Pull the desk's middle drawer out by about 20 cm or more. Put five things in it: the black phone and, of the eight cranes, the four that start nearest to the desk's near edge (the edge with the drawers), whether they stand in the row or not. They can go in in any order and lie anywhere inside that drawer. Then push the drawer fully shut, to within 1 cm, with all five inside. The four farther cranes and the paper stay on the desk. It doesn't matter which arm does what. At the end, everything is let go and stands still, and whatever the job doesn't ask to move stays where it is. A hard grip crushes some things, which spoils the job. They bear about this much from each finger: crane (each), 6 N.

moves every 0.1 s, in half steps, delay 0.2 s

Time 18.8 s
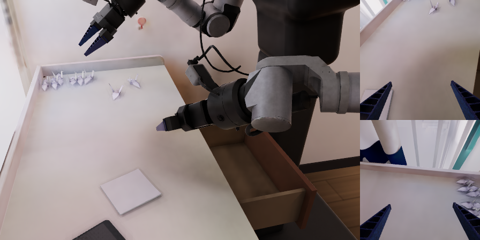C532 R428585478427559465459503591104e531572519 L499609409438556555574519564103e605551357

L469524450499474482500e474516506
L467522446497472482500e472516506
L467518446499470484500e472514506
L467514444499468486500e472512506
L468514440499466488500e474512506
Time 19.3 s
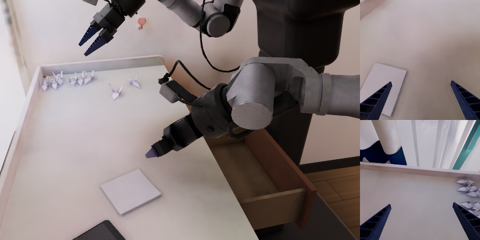C532 R428585478427559465459503591104e531572519 L492616396438568539558508581103e599555359

L468510442499466490500e474512506
L470508440499466490500e472512506
L470504442500466492500e472510506
L472500442500464494500e474510506
L475498443500464496500e474508508
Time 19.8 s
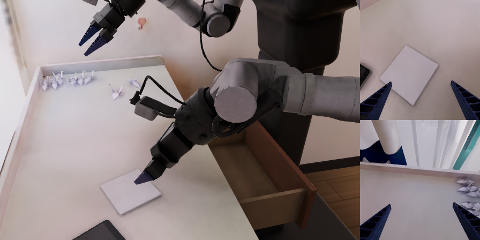C532 R428585478427559465459503591104e531572519 L484619380436575517530504595103e592557360

L475496443500466498500e476508507
L477494447500466498500e476506505
L481492449502466500500e476506505
L481490453502470502500e480506505
L485492453500470502500e480506507
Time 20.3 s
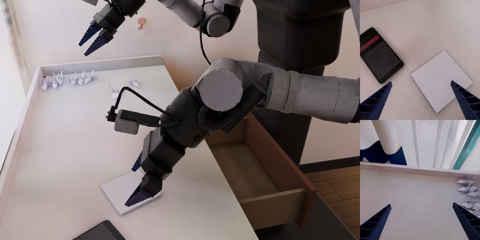C532 R428585478427559465459503591104e531572519 L477617364435576494495504600103e586559362

L485488457500470502500e480504505
L490490463502474502500e482504505
L490490467502476504500e484504505
L492490468502478504500e486502505
L492490474502480504500e486502505
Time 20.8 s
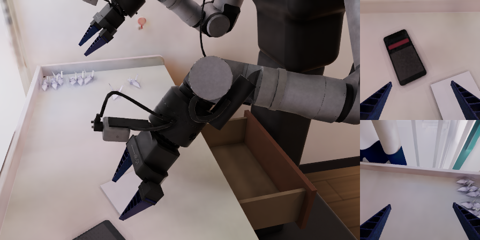C532 R428585478427559465459503591104e531572519 L474613352437574476468503595103e581560363

L495492476500482504500e488502505
L495496480500486502500e490502503
L497498486502490500500e490502503
L499500490502492500500e494502502
L500500492502494500500e496500502
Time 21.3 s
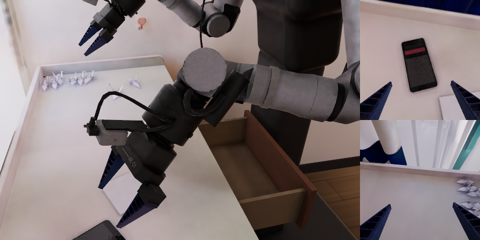C532 R428585478427559465459503591104e531572519 L472610345439571465451501587103e579561364

Le498500500
L500504502e500500500
L502506502
L502506502
L502506502
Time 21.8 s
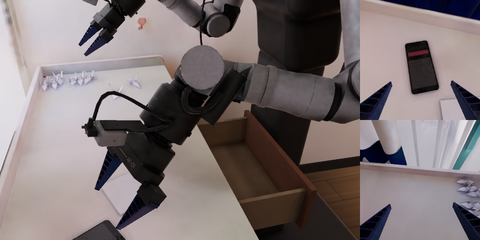C532 R428585478427559465459503591104e531572519 L472609343440570463447500585103e577561364

L500504502
hold
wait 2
L488522493
L473542482
L469558476
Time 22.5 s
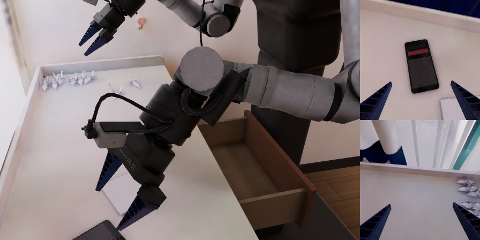C532 R428585478427559465459503591104e531572519 L471610343440571464448500585103e577561364

L469556476
L473550480
L479536485
L485530489
L485526491
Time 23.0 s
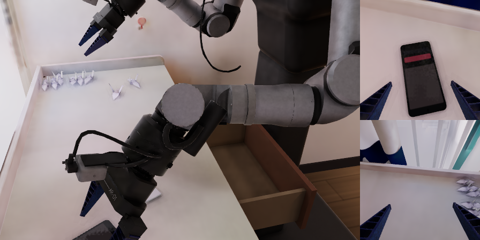C532 R428585478427559465459503591104e531572519 L463622338440571464448499585103e569562367

L487522491e482490497
L492516494e488490493
L496512492
L494512494
L494510496
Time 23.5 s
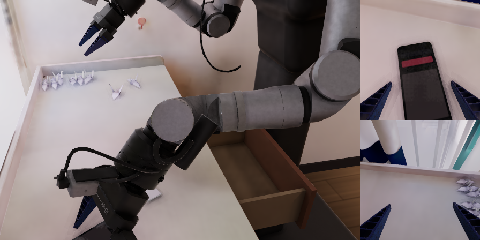C532 R428585478427559465459503591104e531572519 L460627336440571464448500585103e565561368

L494512500
L494512498
L494510496
L498506498
hold
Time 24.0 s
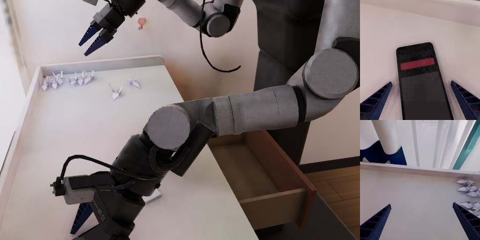C532 R428585478427559465459503591104e531572519 L459630335440571463448500585103e562560369

hold
hold
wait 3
L500500500500500502460
L500500500500500502460
L502502500500500500460
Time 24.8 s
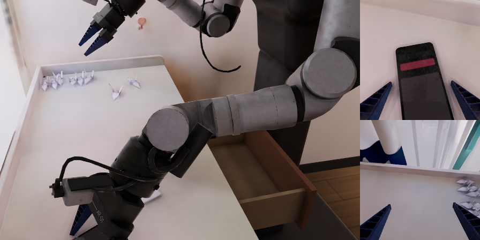C532 R428585478427559465459503591104e531572519 L458630335440571464448500585096e562560369

L500500500500500500460
L500500500500500500460
L498500500500500500460
L500482500
L500464502
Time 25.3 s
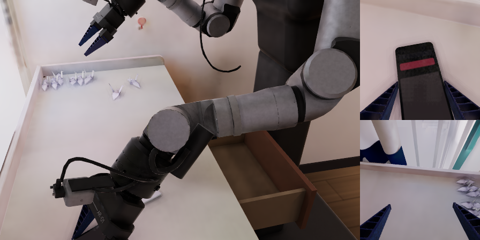C532 R428585478427559465459503591104e531572519 L458631335439571464448500585078e562560369

L496434500
L492414498
L492424498
L492444500
L494470500
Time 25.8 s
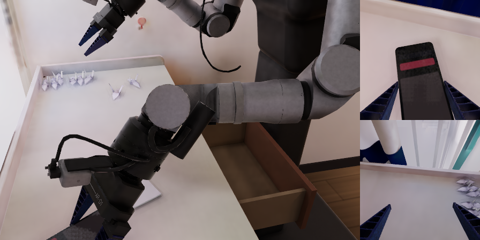C532 R428585478427559465459503591104e531572519 L459619335441572463447500585078e564558365

L494484498
L496492500
L496492500
L496492498
L496494498
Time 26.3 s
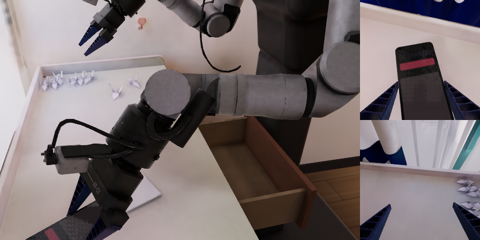C532 R428585478427559465459503591104e531572519 L459615335440571464448500585078e565556364

L496494498
L496496500
L498496500
hold
hold
hold
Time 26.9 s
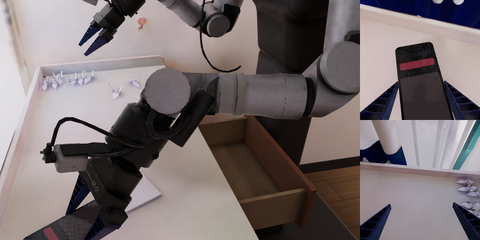C532 R428585478427559465459503591104e531572519 L459614335440571464448500585078e565556363

hold
L502502500e502502500
L508506506500504498490e508502498
L517510513500510494490e516502495
L525514521500516492490e524504493
L532518526500522492490e532504492
L540520534499526490490e539502490
L547520541499530488490e543502487
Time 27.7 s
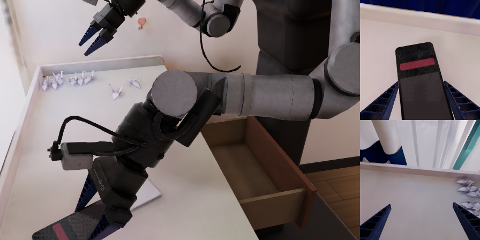C532 R428585478427559465459503591104e531572519 L462616338439573469456502590078e568557362

L553518549499534488490e547500487
L561520554499540488490e553498489
L568518562499544488490e557496489
L572512570501546488490e557492489
L577508580501548490490e559488488
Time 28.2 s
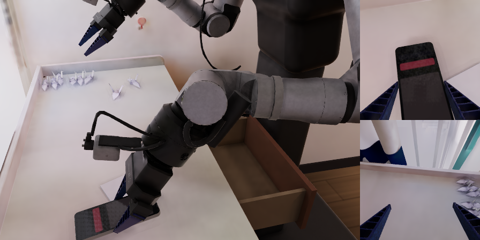C532 R428585478427559465459503591104e531572519 L475621351440579488488506599078e580556359

L581504585502552492490e562486490
L586500591504554494490e562482490
L590494593504554496490e560478492
L594488599504556498490e560476492
L596482602506556500490e556474495
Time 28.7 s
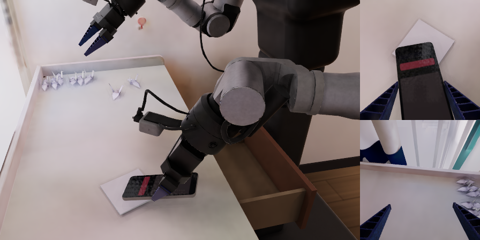C532 R428585478427559465459503591104e531572519 L495621372448584516535504594078e595553357

L596478600508554500490e552472495
L596474598510552501490e548472497
L596468594510550503490e544470497
L594466591512546503490e540470498
L587462585512542503490e534472498
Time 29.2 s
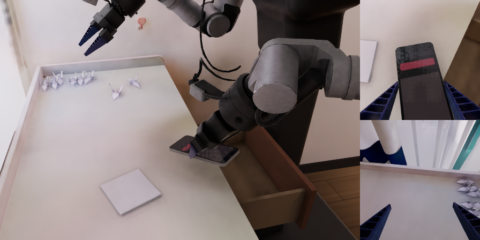C532 R428585478427559465459503591104e531572519 L519616398462581544576500565078e608546355

L581462577512538505490e530474500
L572464568512532505490e526476500
L561468556512526503490e520478499
L549472545510522503490e514484499
L536480534506516502490e510488499
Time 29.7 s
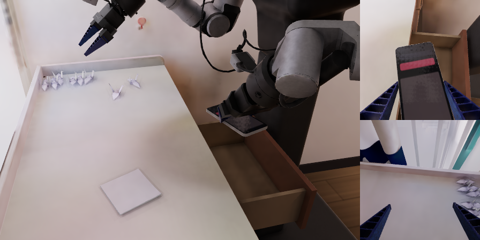C532 R428585478427559465459503591104e531572519 L540606418477574563594499534078e616539355

L521488521504508500490e506494500
L511494509e504498502
L506500504
L504500502
L502500504
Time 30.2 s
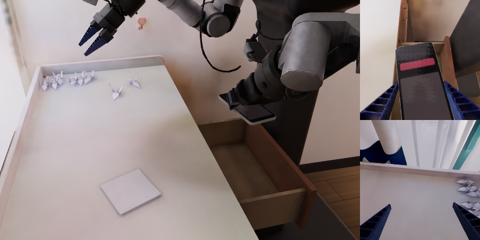C532 R428585478427559465459503591104e531572519 L545603423482571568597500525078e618537355

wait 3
L502526502
L502550500
L500570496
L498574496
L500578498
L500554496
